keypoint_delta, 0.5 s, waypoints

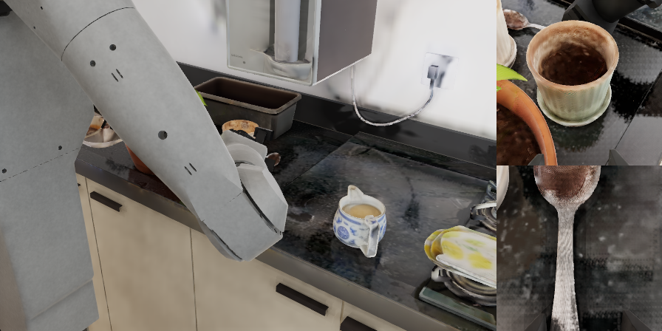R 28 646 1134, 24 72 65, 90 8 -42, 40. L -241 499 1127, 86 50 -4, -5 1 -100, 33. Camera 660, 0 47 88, 100 0 0

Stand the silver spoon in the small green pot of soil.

R499501502534505483462499517 L500500499500501497499500506
